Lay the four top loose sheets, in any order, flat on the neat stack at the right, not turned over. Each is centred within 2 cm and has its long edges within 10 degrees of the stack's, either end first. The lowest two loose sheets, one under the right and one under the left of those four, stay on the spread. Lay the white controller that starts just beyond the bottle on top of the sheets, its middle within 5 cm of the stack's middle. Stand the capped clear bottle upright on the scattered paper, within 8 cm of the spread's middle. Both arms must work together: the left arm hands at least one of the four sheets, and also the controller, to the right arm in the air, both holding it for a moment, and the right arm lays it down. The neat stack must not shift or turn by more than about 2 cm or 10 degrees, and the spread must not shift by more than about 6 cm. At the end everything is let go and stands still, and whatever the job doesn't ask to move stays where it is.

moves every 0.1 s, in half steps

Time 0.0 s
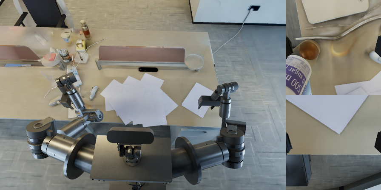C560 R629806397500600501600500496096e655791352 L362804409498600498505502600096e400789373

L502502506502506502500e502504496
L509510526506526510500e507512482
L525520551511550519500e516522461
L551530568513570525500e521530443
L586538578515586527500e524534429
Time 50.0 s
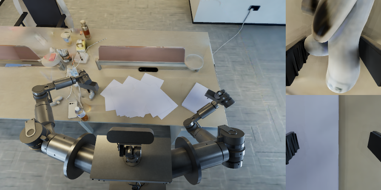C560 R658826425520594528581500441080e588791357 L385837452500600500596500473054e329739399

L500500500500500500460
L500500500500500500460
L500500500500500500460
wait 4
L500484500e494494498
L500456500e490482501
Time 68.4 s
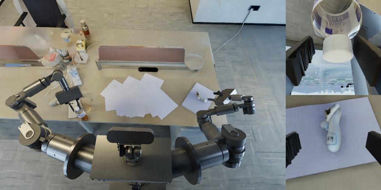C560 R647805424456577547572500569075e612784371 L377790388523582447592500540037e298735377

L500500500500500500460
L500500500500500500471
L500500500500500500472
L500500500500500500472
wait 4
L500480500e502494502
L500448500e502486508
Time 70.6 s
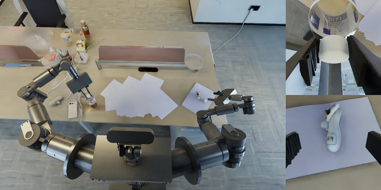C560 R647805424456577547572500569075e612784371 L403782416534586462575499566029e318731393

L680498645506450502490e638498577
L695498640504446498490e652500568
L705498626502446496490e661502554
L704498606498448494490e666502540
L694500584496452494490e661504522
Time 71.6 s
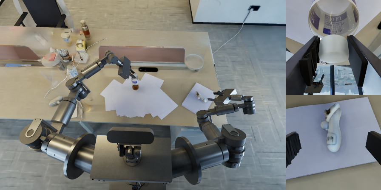C560 R647805424456577547572500569075e612784371 L488782461557582498503500600029e387732408

L520500501e520500497
L504500500
hold
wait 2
L500512500e496510498
L500538500e496522496
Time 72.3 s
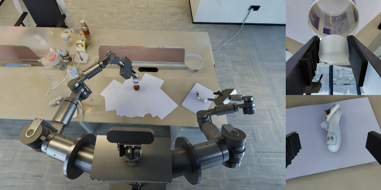C560 R647805424456577547572500569075e612784371 L490784461557582498502500600029e389733407

L500542498e496524496
L498522498e496514498
L500506500
hold
hold
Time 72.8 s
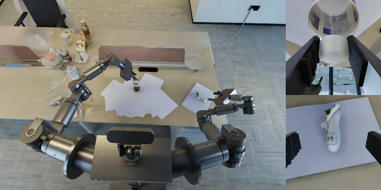C560 R647805424456577547572500569075e612784371 L490789461557582498502500600029e389736406

hold
L500498500500500500540
L500498500500500500540
L500498500500500500539
L500498500500500500512
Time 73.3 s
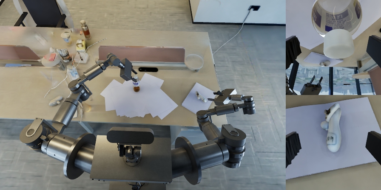C560 R647805424456577547572500569075e612784371 L490788461557582498502500600078e389735407

hold
hold
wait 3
L474456503e472484509
L424378504e427450520
L414364504e417444520
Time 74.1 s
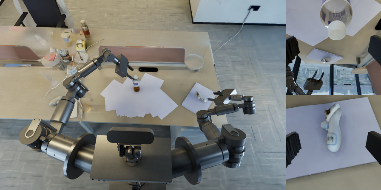C560 R647805424456577547572500569075e612784371 L480773460557582498503501600080e382730409

L456430506e458472508
L490484502
hold
hold
hold
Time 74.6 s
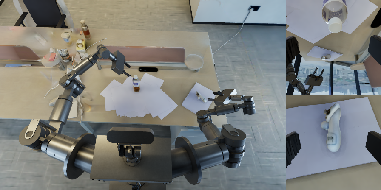C560 R647805424456577547572500569075e612784371 L477767461557582498502500600080e377727410

hold
hold
hold
hold
hold
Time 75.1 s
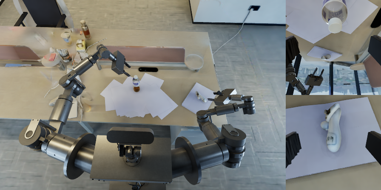C560 R647805424456577547572500569075e612784371 L477767461557582498502500600080e377727410

hold
hold
hold
hold
hold
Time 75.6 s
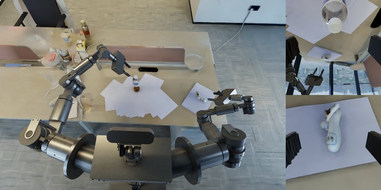C560 R647805424456577547572500569075e612784371 L477767461557582498502500600080e377727410

done
